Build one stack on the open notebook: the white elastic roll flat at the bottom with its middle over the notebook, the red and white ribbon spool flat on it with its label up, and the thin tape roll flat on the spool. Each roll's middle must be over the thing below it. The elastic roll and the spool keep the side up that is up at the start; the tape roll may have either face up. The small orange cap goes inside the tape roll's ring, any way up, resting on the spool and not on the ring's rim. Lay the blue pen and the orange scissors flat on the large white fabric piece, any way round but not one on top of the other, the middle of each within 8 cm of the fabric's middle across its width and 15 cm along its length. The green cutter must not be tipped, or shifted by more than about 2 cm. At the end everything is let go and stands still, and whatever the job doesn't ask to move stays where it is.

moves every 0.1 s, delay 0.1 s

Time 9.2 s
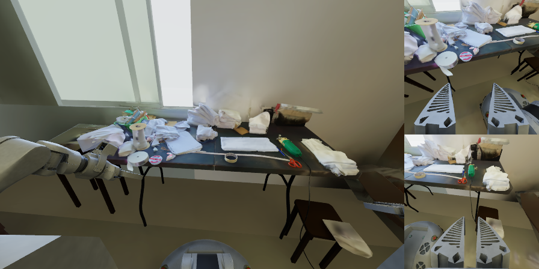C528 R668631349495571571600500507036e613581231 L415626387524574563593500464119e384561254 E500527

B522505505
B521505505
B521505504
B521505504
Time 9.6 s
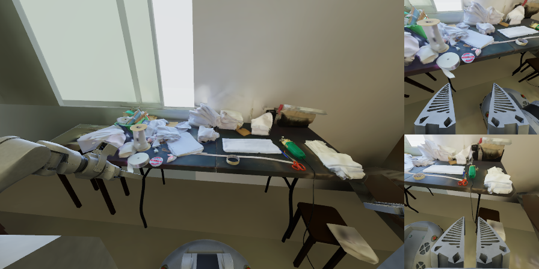C527 R670629351494571571600500508036e618578232 L417624385523574563594500466119e388559252 E500527

B521505504
B521505504
B521505504
B521505505
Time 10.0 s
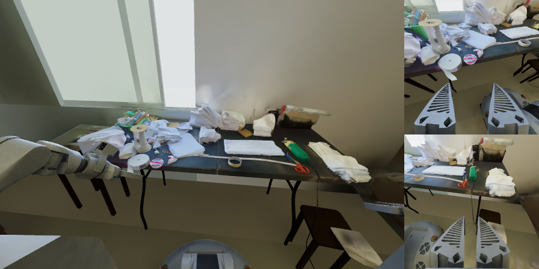C527 R664624350495571571600500507036e610574232 L411620387523574563594500465119e380554255 E500527

B521505505
B521505504
B522505504
B522505504
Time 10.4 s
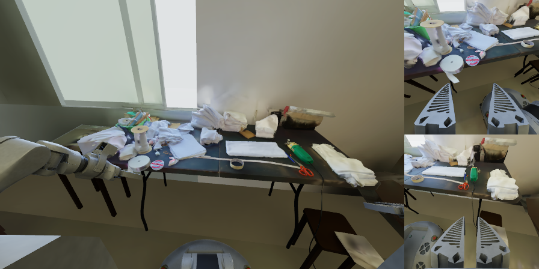C527 R666630347495571571600500506036e612580229 L414625385524574563593500464119e382560253 E500527

B522505504
B521505505
B521505505
B521505504
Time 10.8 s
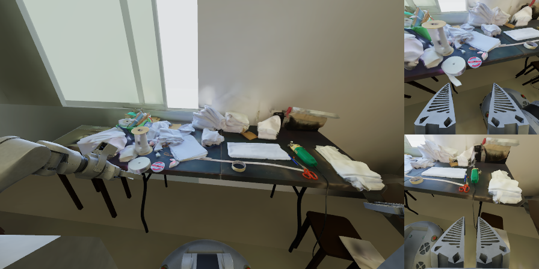C528 R670632348495571571600500507036e617581230 L417627384523574563594500465119e387562252 E500527

B521505504
B521505504
B521505504
B521505505
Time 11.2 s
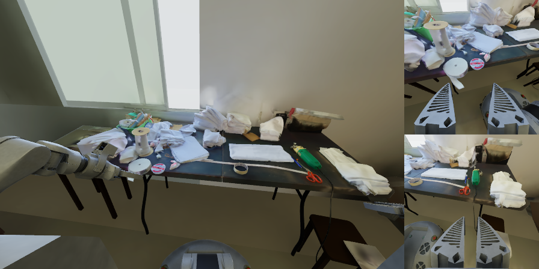C527 R668630348495571571600500507036e614580230 L415625385523574563594500465119e384560252 E500527

B521505505
B522505504
B522505504
B522505504
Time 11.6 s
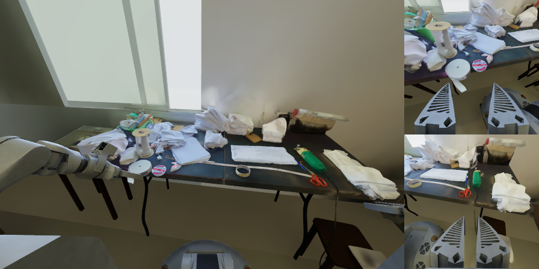C527 R667628350495571571600500507036e613578231 L414623386523574563594500465119e384558254 E500527

B522505505
B521505505
B521505505
B521505504
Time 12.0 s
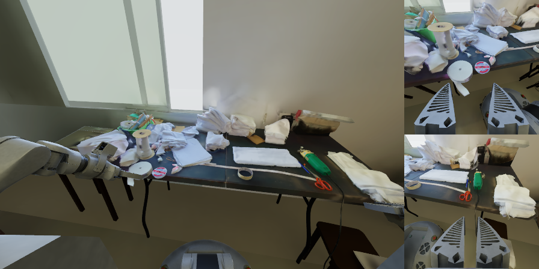C527 R667627347495571571600500507036e613577228 L415622384523574563594500465119e384557251 E500527

B521505504
B521505504
B521505504
B521505505
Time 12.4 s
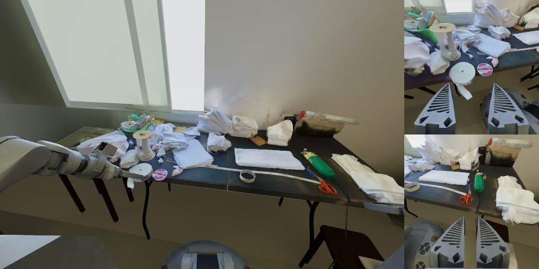C528 R665630352495571571600500507036e611580234 L412625388523574563594500465119e381560255 E500527

B521505505
B522505504
B522505504
B522505504
